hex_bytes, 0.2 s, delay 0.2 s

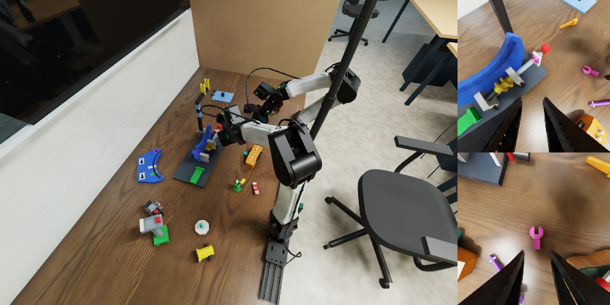R 131 732 768, -46 89 3, 7 0 100, 38. L -14 668 609, -29 78 55, 89 0 46, 32. Camera 782, 0 79 62, 100 0 0

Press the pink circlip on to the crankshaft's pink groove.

8048017F98098027F4976800800800800800800AA9
